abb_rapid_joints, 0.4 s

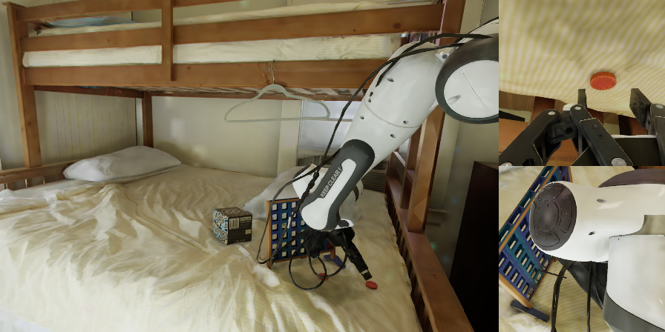R joints 30 40 -40 -114 -2 122 131, 473 -159 168, -45 -37 -81, 68 -73 -5, 47. Camera 193 593 609, 70 -68 -20, -69 -72 4
MoveAbsJ [30.4,40.2,-39.7,-114.5,-1.5,122.4,130.6], vmax, fine, tool0;
g_MoveTo 47.5;

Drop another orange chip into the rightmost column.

MoveAbsJ [31.6,40.7,-40.7,-114.0,-3.5,120.4,131.3], vmax, fine, tool0;
g_MoveTo 46.8;
